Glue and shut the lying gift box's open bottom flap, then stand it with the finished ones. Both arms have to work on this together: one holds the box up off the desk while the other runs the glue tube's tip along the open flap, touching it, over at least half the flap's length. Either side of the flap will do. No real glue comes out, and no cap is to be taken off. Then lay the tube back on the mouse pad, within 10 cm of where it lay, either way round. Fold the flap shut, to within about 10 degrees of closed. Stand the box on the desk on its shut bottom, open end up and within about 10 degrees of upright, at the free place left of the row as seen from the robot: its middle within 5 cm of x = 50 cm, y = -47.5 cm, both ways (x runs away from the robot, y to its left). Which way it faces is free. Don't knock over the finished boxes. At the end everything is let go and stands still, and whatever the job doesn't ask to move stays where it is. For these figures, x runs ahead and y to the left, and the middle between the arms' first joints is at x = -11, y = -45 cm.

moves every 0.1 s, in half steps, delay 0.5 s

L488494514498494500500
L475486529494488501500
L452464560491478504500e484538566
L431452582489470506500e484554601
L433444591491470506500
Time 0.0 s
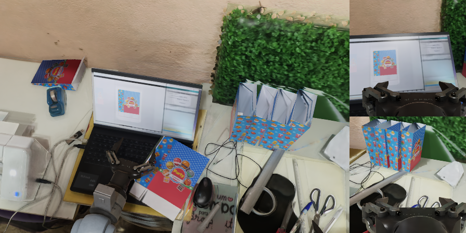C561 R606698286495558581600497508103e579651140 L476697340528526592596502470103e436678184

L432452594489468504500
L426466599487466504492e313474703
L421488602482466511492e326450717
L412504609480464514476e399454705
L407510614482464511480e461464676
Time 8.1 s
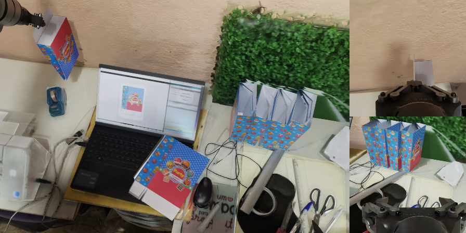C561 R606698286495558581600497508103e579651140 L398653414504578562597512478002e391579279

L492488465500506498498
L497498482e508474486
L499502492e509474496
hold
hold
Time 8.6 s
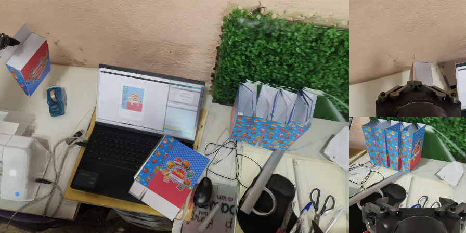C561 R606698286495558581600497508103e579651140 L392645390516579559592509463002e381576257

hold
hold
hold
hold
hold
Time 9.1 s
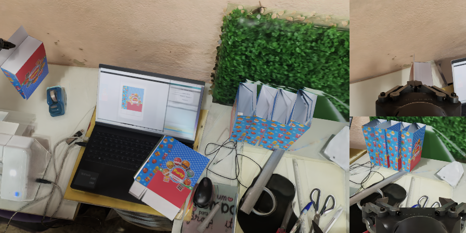C561 R606698286495558581600497508103e579651140 L392645388517579559592509462002e381574253

L511500492500504500498
L521498482500510500498
L547498459500520500498
Re519480494 L566500439500528500498e500480457
Re525476493 L591498420500538498498e503474451
L597498409500542498498
L606498412500544498498
L613498418500544498498e467580474
R487496508507494503500e526478495 L620492432502546498498
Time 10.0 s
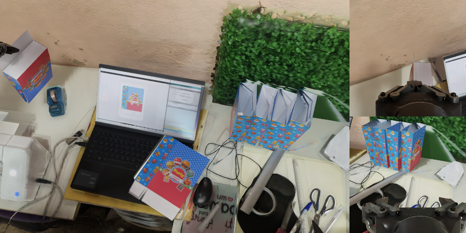C561 R606698286495558581600498508103e579651140 L400645380524579556586509450002e379576248

R475490517513488506500e530478499 L619492438502546498498
R456490528524476510500 L622500445500546500498e514466520
R440484539533468514500 L626500455500548500498e517462540
R438486542535466516500 L629504460498550500498
R437484544535466516500 L630506468498548500498
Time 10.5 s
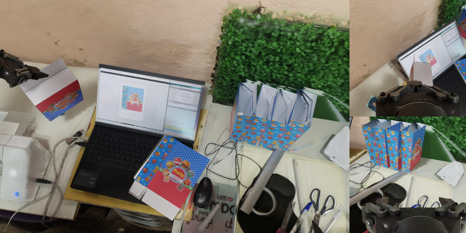C561 R604697287493556582599498510103e583649140 L426644359544579542560509420002e376581241

R439486546535466516500 L631504472498548502498
R440484548537466516500 L633506470498550502498
R441484547537466516500 L629506472498548500498e558460595
R440484548535466516500 L626504475498548500498e565474598
R440484550535466516500 L628502477500548500498
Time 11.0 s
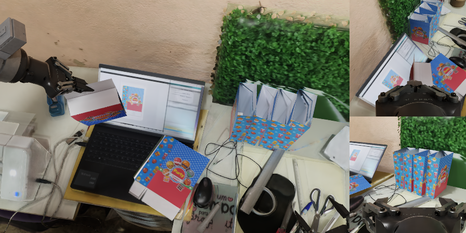C561 R588691297463528588592502538103e590654147 L458643347558579520521509403002e381575251

R440482550537466516500 L628502479500546500498
R440482552533470514500 L618502481498540500498
R441482553531472513500 L613500484500534500498e577500579
R436476552525478512495 L605500487500526500498e567510567
R437476554516486509495 L599500486500522500498
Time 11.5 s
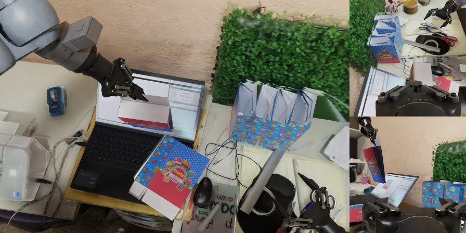C561 R570685308433491574574495567103e598671167 L492644340561579493476509403002e396565274

R430472549509492504488 L581498489500516500498
R428468550504496501491 L568496492500512498498
R433466543502500502487 L544498496500506498498
R440466537502500502491 L528498497500504500498
R460478524500500502494 L513498502
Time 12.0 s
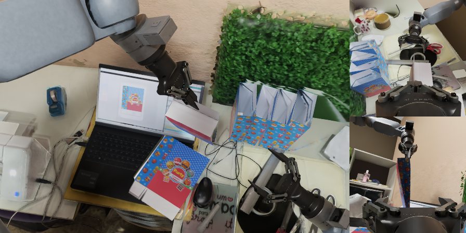C561 R552679320420468551558483580100e597685193 L520645334555579475449508414002e415561292

R477484516 L506498501e501508506
R493494507498502502460 Le497510505
R501496504500502502460
R504500501500500500460
R504500501498500500460
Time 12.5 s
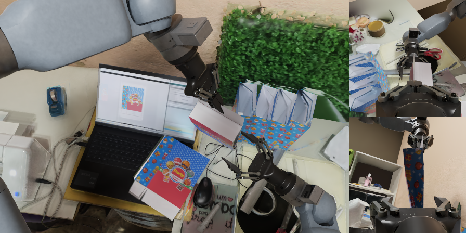C561 R535672331419466548556481581085e591690204 L530644332554579471443509418002e425561297

R504500501498502500460
R504500501500502502468
R504502499500500500472
R502502500498500500472
R502502500498500500472
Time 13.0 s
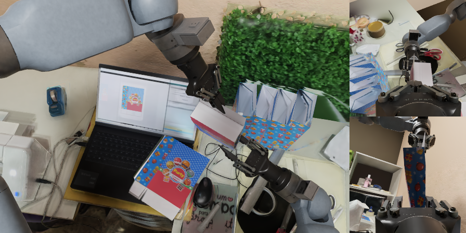C561 R534672331419466548556482581032e590691205 L530644332554579471443509418002e425562298

hold
hold
hold
hold
L500498502500500500514
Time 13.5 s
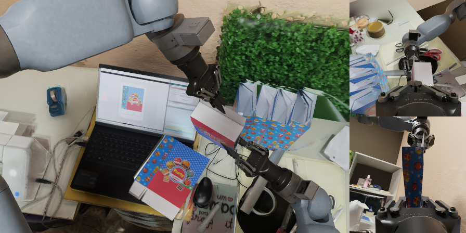C561 R534671331420466549556482581029e590690205 L531644332554579471443508418002e425562298

L500498502500500500512
L500500500500500500510
L501502494
L501502494
L501502496
hold
L492486501
L483474507
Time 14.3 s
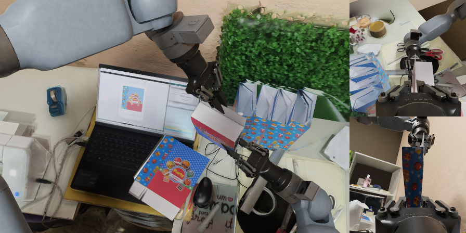C561 R534672331420466549556483581029e590690205 L530644333554579472444509418012e425562298

L465444523
L453424531
L458436504493480497500
L468460467484460499500
R500498502504500497490 L471492432476452502500
R503498504506500497490 L477508419474448501500e409520433
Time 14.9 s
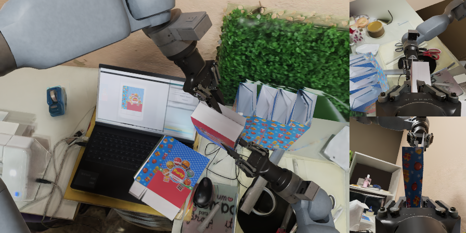C561 R534672331420466549556483581029e591690205 L526639333553580470443507418013e421561295

R506500509509500494490 L484530422472448501500e414532440
R508502511511502492490 L491546428472448501500
R510500512512502490490 L494558436472448503500
R510500512512500490490 L495562438472448503500
R511500514514500489490 L497566440474450503500e470508457
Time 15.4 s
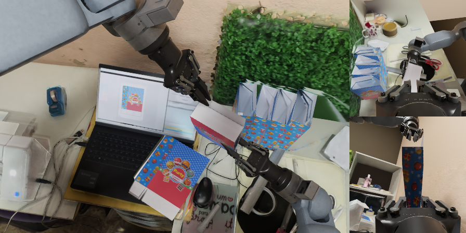C561 R534671332419466548556480580029e591690206 L518630327563575480476494403013e407561284

R510502512514500489490 L497568440474452505500e484488458
R510504512513500492490 L499576439478456512500
R511502514513500492490 L505584440482460515500
R508502513510500490490 L511598437486468521500
R508502511509502492490 L513606435487474527500e597428555
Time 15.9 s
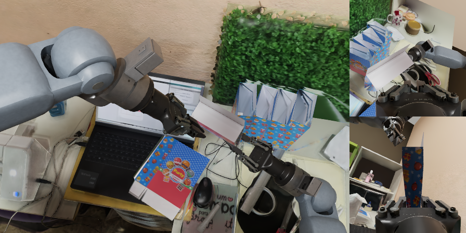C561 R536670334417467544554467577029e592690211 L518643314569572496526470408013e393567273

R505502507507502495490e494502511 L515616434488480533500e633434586
R503504504 L519618436490484536500
L522620441492488536500
L523620447494492536500e630590643
L526620465497498537514e596658649
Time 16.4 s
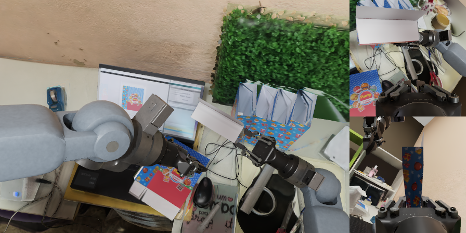C561 R538670337414469541551455573029e593690216 L520665301557582508562464430013e404560276

L537618469494502534514
L532586484496502523513
L522554496499502514506e546592540
L513524502499500508500e510558523
L510508498
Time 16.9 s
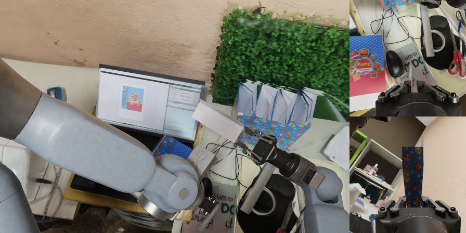C561 R538670338414469541551454572029e593690217 L524696288524597508577486438017e437562302

L505500503
hold
hold
hold
hold
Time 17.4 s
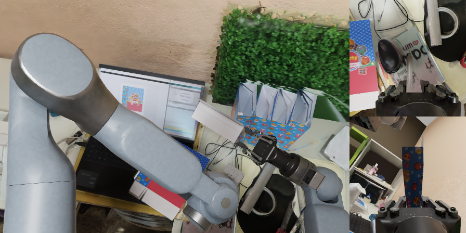C561 R538671338414469541551454572029e593690217 L529709286511599506577495436029e452585316

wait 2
L503520506502500498500
L506538511503498495500
L507564515504496497500e483596519
L509580517504498497500e479622520
L507568505
L503546506
L503522506e490536502
L500510502e486528501
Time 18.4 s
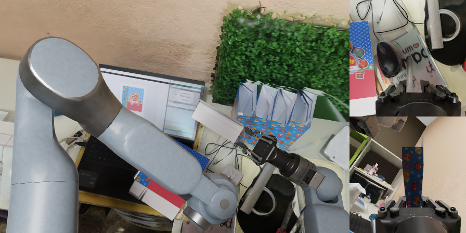C561 R538671338414469541551454572029e593690217 L530716289513599510577496437029e452591318

hold
hold
hold
hold
L501504504
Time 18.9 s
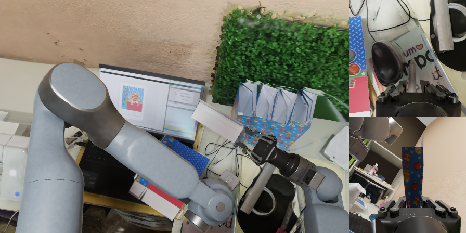C561 R538671338414469541551454572029e593690217 L531727289514599509578495437029e450607320

L501510504502500498500
L501516504e486532499
L496516501e483538497
L500514500
L502514502
L502516502
L502516500e498528498
